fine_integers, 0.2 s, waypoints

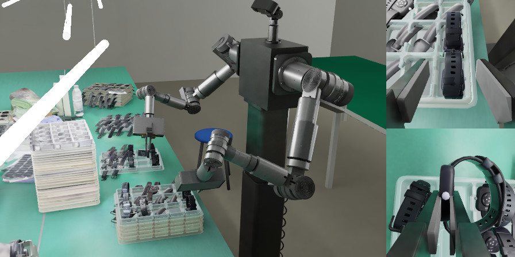R 494 -263 93, 19 50 -84, 98 -17 12, 6. L 476 328 168, -3 -71 -70, -100 8 -4, 39. Camera 936 1619 903, -32 -88 -34, -94 34 0
49357,-26286,9252,-21027,-18361,-7174,599,47644,32794,16752,16705,-18431,7377,3867

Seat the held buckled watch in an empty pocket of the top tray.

49470,-26278,10001,-21043,-18358,-7211,0,47644,32794,16752,16700,-18433,7372,3763
